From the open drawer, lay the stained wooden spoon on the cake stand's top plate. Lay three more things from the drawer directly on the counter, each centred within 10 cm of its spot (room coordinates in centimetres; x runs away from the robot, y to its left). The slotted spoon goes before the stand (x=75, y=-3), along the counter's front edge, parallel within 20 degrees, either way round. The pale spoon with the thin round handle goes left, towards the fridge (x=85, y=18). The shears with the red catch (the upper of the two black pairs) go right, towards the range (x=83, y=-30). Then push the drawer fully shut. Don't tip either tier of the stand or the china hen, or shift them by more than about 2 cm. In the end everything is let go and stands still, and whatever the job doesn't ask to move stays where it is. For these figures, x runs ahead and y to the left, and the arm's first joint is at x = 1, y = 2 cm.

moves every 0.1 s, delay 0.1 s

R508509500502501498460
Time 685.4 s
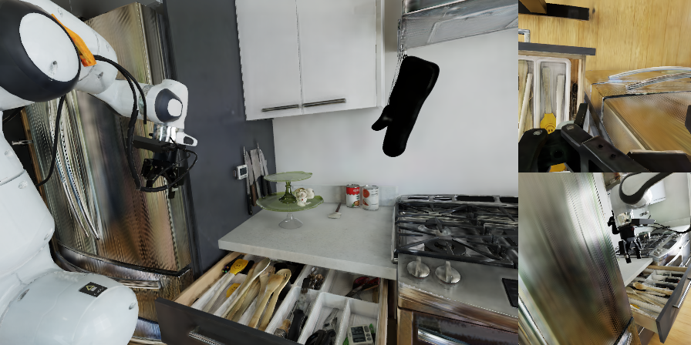C511 R422551443474596493410479539085e427478327

R516518501504503497460
R525528501507504495460
R532534499509505493460
R536535496510505492460
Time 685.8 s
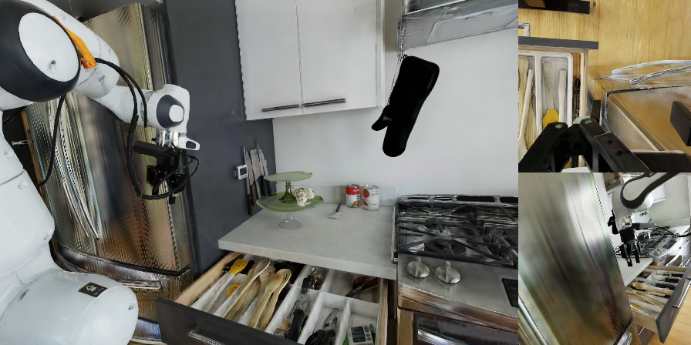C511 R425556444476597497411479541059e427478326

R536534493510505492469
R536532492511505491478
R536532492511504491488
R536531492511504491500
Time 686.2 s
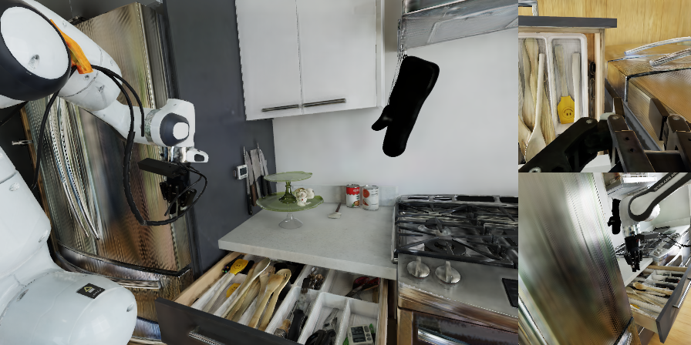C511 R434568445482598507413481545024e426478324

R536532492510504491500
R536532493510504491500
R536532493510504491500
R536531493510503491500
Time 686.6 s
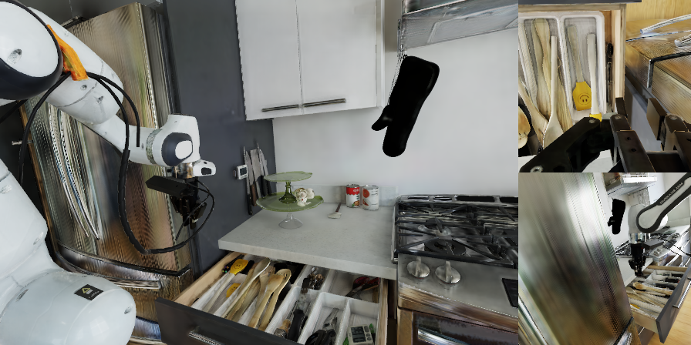C511 R443578445490598516414483548023e425478322

R536531493510503491500
R536532494509503491500
R535533495509503491500
R534535497508503491500
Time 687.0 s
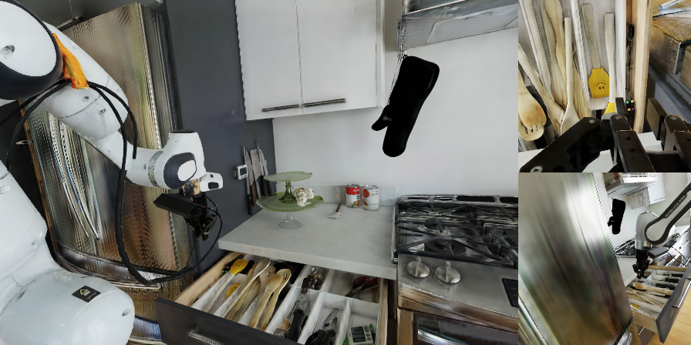C511 R453588445498597526415485551023e425478323

R533537498508503492500
R531539499507502492500
R530540500506502493500
R529541500506501493500
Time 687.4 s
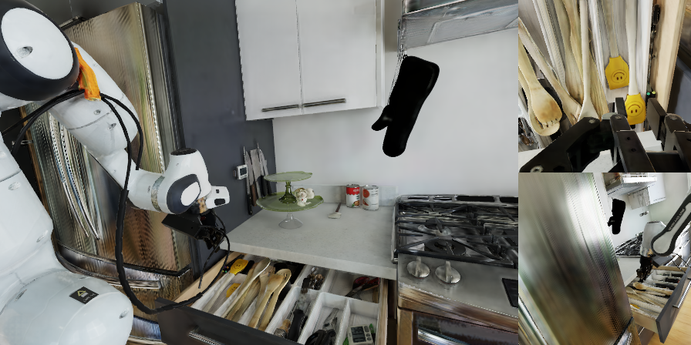C511 R461599444506594533417486553023e428478328

R528542501506501494500
R525541501505500495500
R522538501504500496500
R517529502503500497500
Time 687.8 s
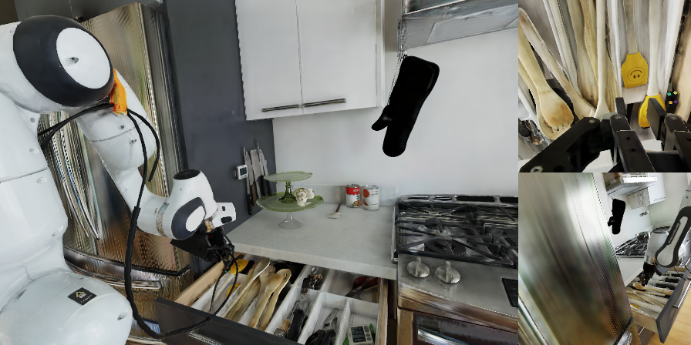C511 R468611444511592538417488554023e432479339

R512524503503500498500
R509519503503500498500
R509515504503499498500
R507511504503499499500
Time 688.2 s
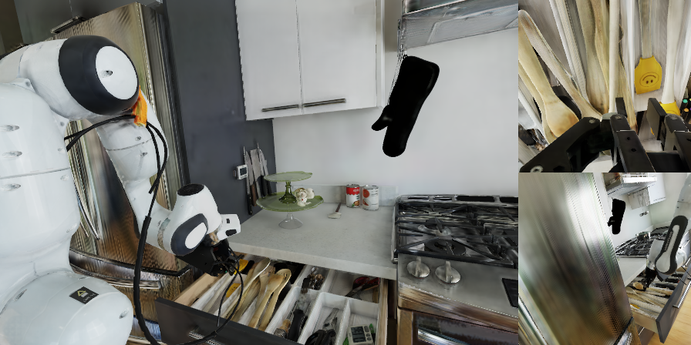C511 R471618444514591540417488555023e437481347

R508510503
R509509503
R507509502
R504508503
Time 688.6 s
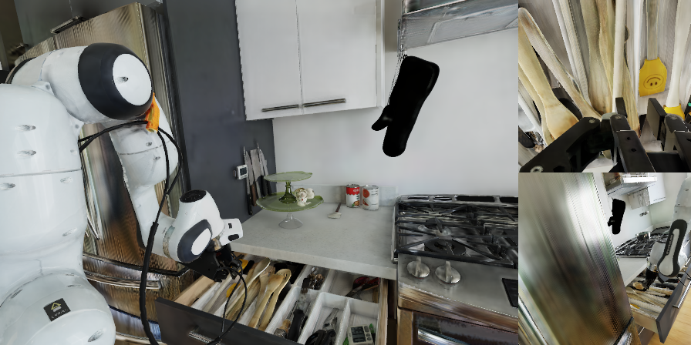C511 R472622444514590541417488554023e440483351

R502507505503501499500
R503506505
R503504504
R503502503
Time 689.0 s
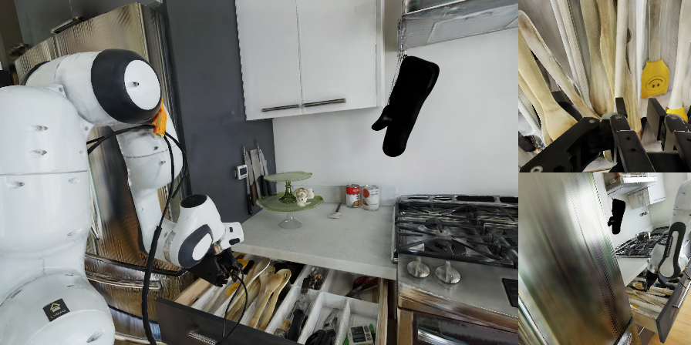C511 R472624444514590542417488554023e443484353

R504500503
R504499503
R505498503
R504499502
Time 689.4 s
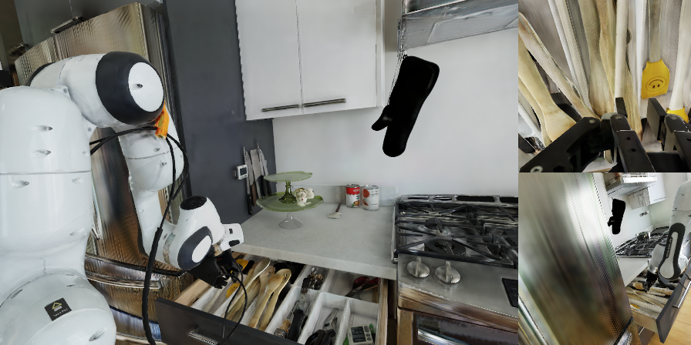C511 R473625444514589542417487555023e443484354

R503500502
R502500502
hold
hold
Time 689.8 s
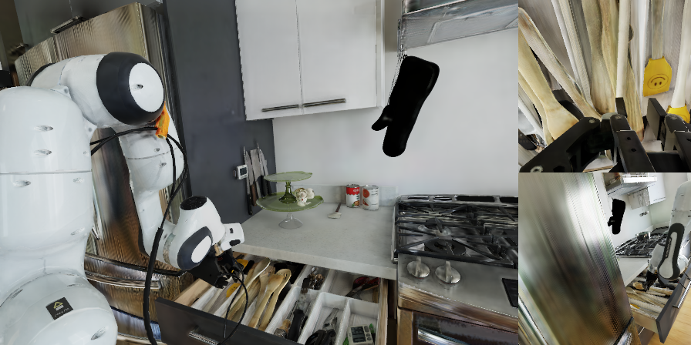C511 R473624444515589543417488555023e443484354

hold
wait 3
R502513504499500499500
R504525508498501499500
R504536512
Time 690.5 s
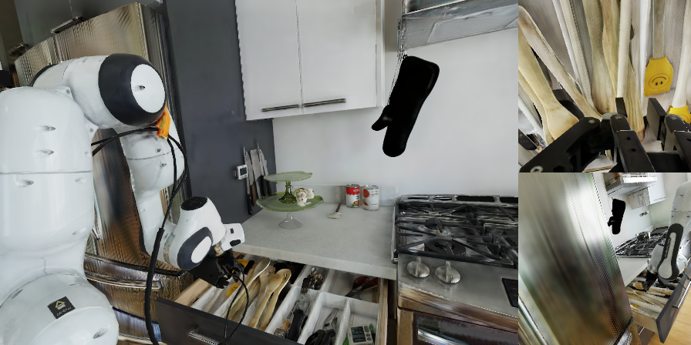C511 R474625445516589543417488555023e444485356

R504540515
R505535513
R507531511500501499500
R506525511
